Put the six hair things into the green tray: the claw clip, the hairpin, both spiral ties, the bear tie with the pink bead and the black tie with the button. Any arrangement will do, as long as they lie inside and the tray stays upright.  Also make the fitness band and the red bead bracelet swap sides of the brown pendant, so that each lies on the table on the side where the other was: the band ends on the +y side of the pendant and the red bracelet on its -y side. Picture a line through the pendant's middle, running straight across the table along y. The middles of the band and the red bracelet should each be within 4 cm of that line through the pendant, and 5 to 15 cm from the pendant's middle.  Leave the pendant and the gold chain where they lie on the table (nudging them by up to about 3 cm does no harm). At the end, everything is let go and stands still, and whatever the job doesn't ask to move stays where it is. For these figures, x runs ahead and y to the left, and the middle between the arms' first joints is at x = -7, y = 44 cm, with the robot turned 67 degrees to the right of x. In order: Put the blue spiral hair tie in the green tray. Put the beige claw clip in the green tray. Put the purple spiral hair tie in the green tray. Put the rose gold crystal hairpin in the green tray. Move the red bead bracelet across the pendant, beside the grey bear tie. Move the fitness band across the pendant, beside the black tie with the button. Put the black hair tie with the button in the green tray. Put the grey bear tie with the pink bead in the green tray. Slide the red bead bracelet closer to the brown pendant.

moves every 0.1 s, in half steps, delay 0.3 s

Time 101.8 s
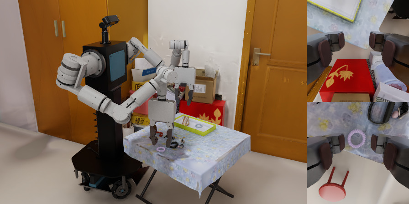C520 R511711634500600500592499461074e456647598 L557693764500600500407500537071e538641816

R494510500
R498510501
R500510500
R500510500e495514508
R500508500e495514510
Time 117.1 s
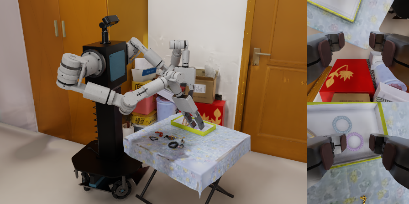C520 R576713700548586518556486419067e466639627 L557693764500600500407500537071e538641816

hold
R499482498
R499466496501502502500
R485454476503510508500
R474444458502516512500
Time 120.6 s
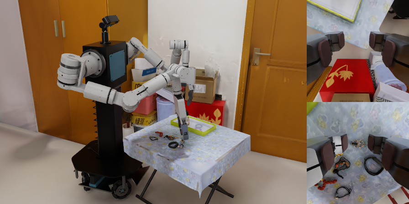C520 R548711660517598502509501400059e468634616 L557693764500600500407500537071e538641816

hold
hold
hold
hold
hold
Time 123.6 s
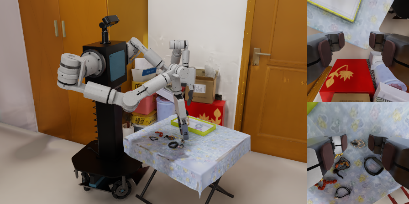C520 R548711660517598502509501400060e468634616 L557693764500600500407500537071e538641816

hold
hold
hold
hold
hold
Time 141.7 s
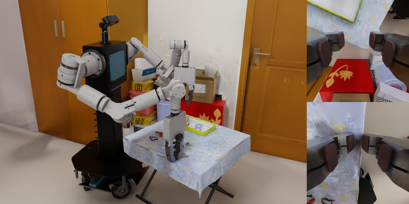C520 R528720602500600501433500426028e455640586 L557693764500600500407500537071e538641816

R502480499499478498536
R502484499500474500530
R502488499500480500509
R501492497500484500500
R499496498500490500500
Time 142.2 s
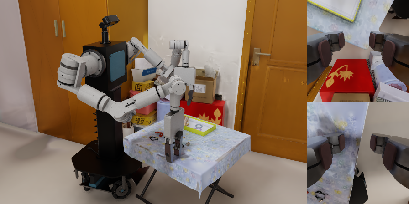C520 R527715603500600500444500417077e456638586 L557693764500600500407500537071e538641816

Re501508508
Re502508510
R503500503
hold
hold
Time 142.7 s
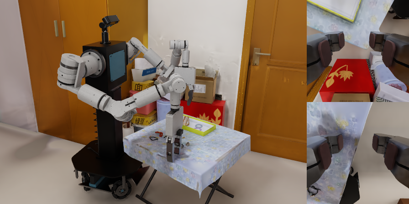C520 R528713602500600500453500412080e456637586 L557693764500600500407500537071e538641816

hold
hold
hold
hold
hold
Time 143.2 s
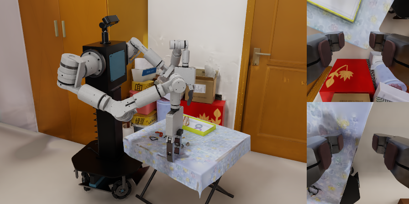C520 R528713602500600500453500412080e456637586 L557693764500600500407500537071e538641816

hold
hold
hold
hold
hold
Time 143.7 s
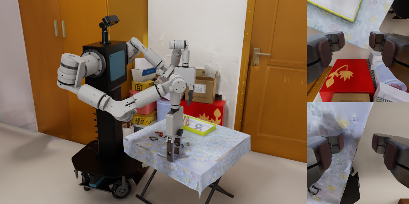C520 R528713602500600500453500412079e456637586 L557693764500600500407500537071e538641816

hold
hold
hold
hold
hold
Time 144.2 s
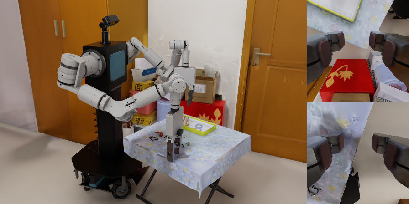C520 R528713602500600500453500412079e456637586 L557693764500600500407500537071e538641816

hold
hold
hold
hold
hold
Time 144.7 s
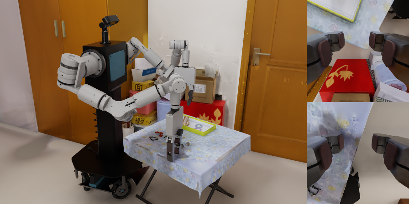C520 R528713602500600500453500412080e456637586 L557693764500600500407500537071e538641816

hold
hold
hold
hold
hold
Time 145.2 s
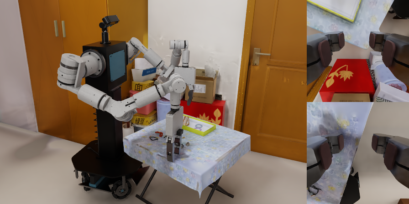C520 R528713602500600500453500412080e456637586 L557693764500600500407500537071e538641816

hold
hold
hold
hold
hold
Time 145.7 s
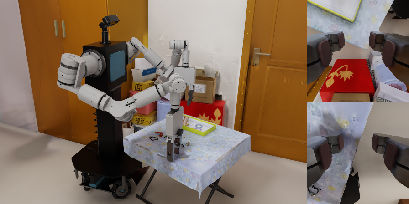C520 R528713602500600500453500412081e456637586 L557693764500600500407500537071e538641816

hold
hold
hold
hold
hold
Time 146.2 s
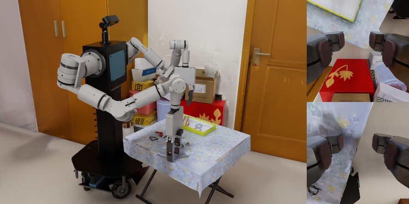C520 R528713602500600500453500412082e456637586 L557693764500600500407500537071e538641816

hold
hold
hold
hold
hold
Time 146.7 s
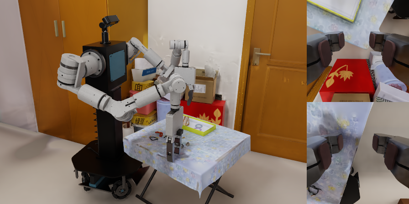C520 R528713602500600500453500412082e456637586 L557693764500600500407500537071e538641816

hold
hold
hold
hold
hold
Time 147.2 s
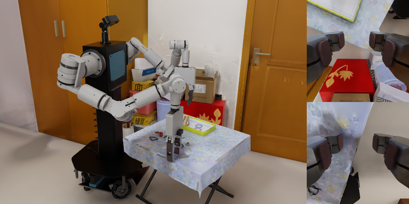C520 R528713602500600500453500412082e456637586 L557693764500600500407500537071e538641816

hold
hold
hold
hold
hold
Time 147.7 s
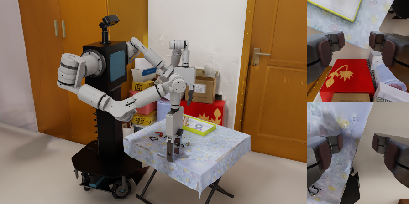C520 R528713602500600500453500412082e456637586 L557693764500600500407500537071e538641816

hold
hold
hold
hold
hold
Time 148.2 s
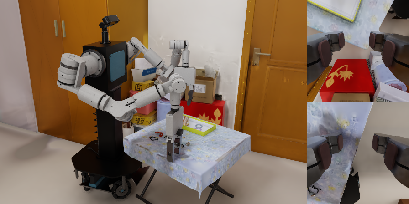C520 R528713602500600500453500412081e456637586 L557693764500600500407500537071e538641816

hold
hold
hold
hold
hold
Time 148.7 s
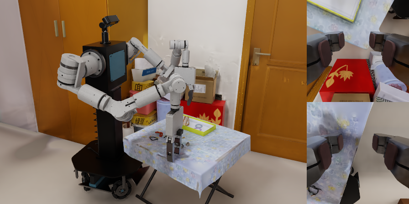C520 R528713602500600500453500412080e456637586 L557693764500600500407500537071e538641816

hold
hold
hold
hold
hold
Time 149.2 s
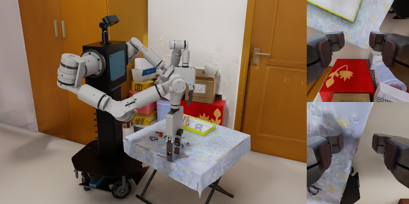C520 R528713602500600500453500412080e456637586 L557693764500600500407500537071e538641816

hold
hold
hold
hold
hold
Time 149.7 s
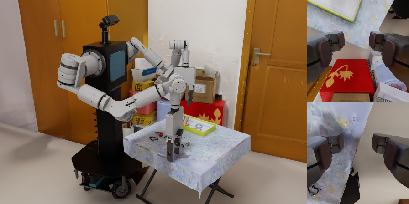C520 R528713602500600500453500412079e456637586 L557693764500600500407500537071e538641816

hold
hold
hold
hold
hold
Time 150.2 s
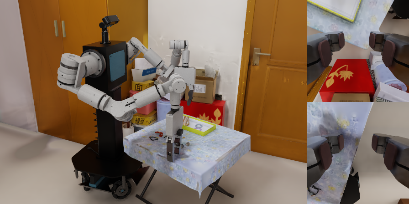C520 R528713602500600500453500412079e456637586 L557693764500600500407500537071e538641816

hold
hold
hold
hold
hold
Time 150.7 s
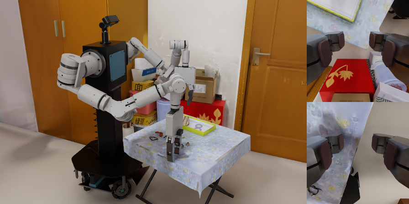C520 R528713602500600500453500412080e456637586 L557693764500600500407500537071e538641816

hold
hold
hold
hold
hold
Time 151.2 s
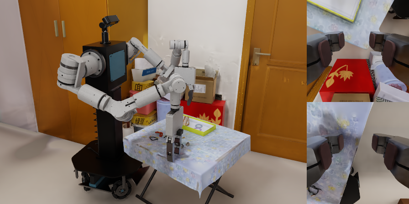C520 R528713602500600500453500412081e456637586 L557693764500600500407500537071e538641816

hold
hold
hold
hold
hold
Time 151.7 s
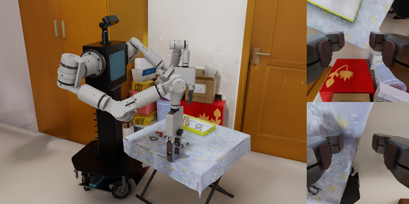C520 R528713602500600500453500412081e456637586 L557693764500600500407500537071e538641816

hold
hold
hold
hold
hold
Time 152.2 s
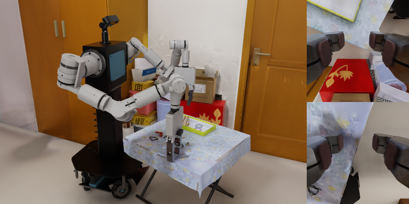C520 R528713602500600500453500412082e456637586 L557693764500600500407500537071e538641816

hold
hold
hold
hold
hold
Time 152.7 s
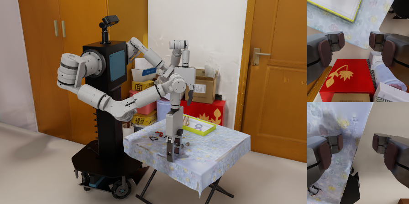C520 R528713602500600500453500412082e456637586 L557693764500600500407500537071e538641816

hold
hold
hold
hold
hold
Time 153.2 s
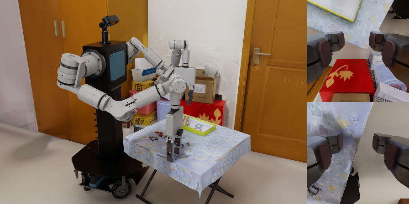C520 R528713602500600500453500412082e456637586 L557693764500600500407500537071e538641816

hold
hold
hold
hold
hold
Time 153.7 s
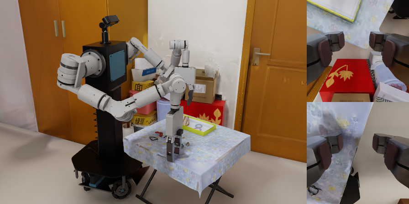C520 R528713602500600500453500412082e456637586 L557693764500600500407500537071e538641816

hold
hold
hold
hold
hold
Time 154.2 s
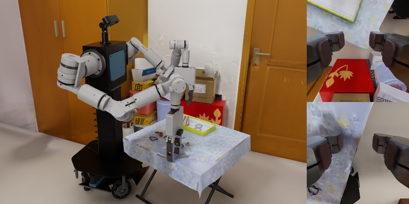C520 R528713602500600500453500412081e456637586 L557693764500600500407500537071e538641816

hold
hold
hold
hold
hold
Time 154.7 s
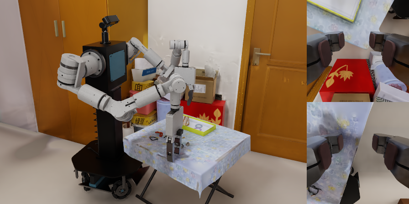C520 R528713602500600500453500412080e456637586 L557693764500600500407500537071e538641816

hold
hold
hold
hold
hold
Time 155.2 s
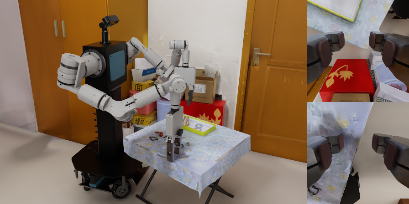C520 R528713602500600500453500412079e456637586 L557693764500600500407500537071e538641816

hold
hold
hold
hold
hold
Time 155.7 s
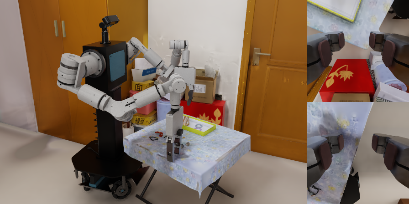C520 R528713602500600500453500412079e456637586 L557693764500600500407500537071e538641816

hold
hold
hold
hold
hold
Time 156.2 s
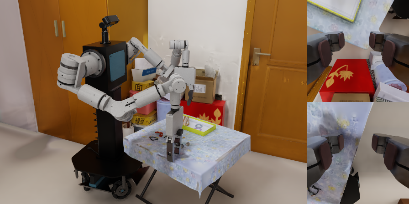C520 R528713602500600500453500412079e456637586 L557693764500600500407500537071e538641816

hold
hold
hold
hold
hold
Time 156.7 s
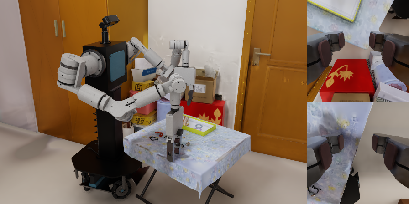C520 R528713602500600500453500412080e456637586 L557693764500600500407500537071e538641816

hold
hold
hold
hold
hold
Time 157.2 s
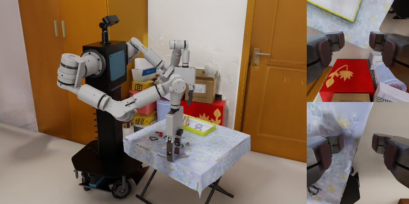C520 R528713602500600500453500412081e456637586 L557693764500600500407500537071e538641816

hold
hold
hold
hold
hold
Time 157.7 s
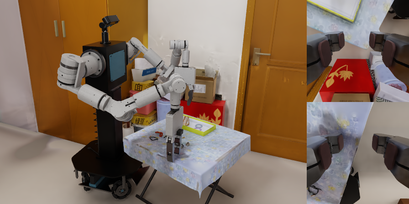C520 R528713602500600500453500412081e456637586 L557693764500600500407500537071e538641816

hold
hold
hold
hold
hold
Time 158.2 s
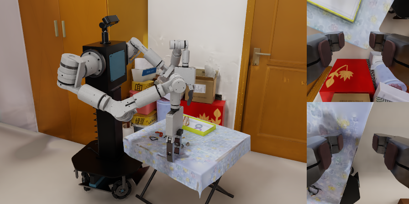C520 R528713602500600500453500412082e456637586 L557693764500600500407500537071e538641816

hold
hold
hold
hold
hold
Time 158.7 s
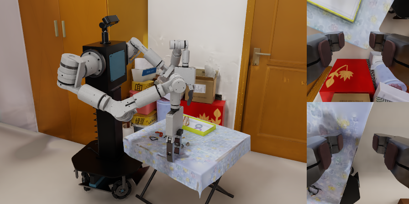C520 R528713602500600500453500412082e456637586 L557693764500600500407500537071e538641816

hold
hold
hold
hold
hold
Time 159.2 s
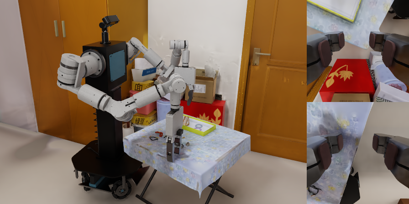C520 R528713602500600500453500412082e456637586 L557693764500600500407500537071e538641816

hold
hold
hold
hold
hold
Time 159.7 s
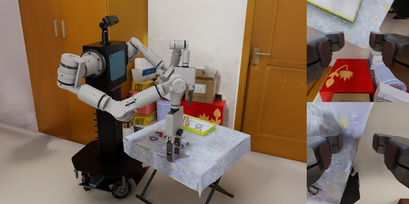C520 R528713602500600500453500412081e456637586 L557693764500600500407500537071e538641816

hold
hold
hold
hold
hold
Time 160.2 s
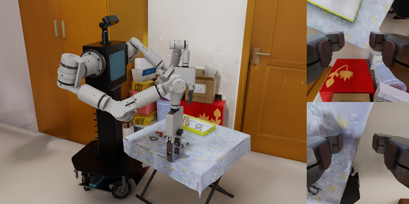C520 R528713602500600500453500412081e456637586 L557693764500600500407500537071e538641816

hold
hold
hold
hold
hold
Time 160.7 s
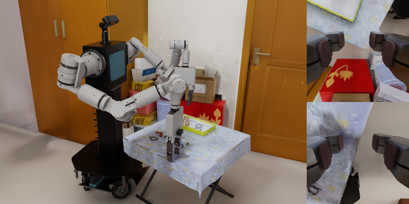C520 R528713602500600500453500412080e456637586 L557693764500600500407500537071e538641816

hold
hold
hold
hold
hold
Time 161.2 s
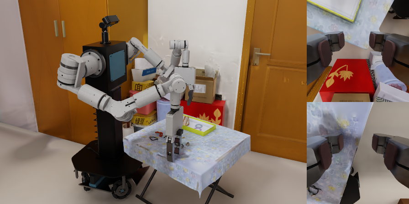C520 R528713602500600500453500412079e456637586 L557693764500600500407500537071e538641816

hold
hold
hold
hold
hold
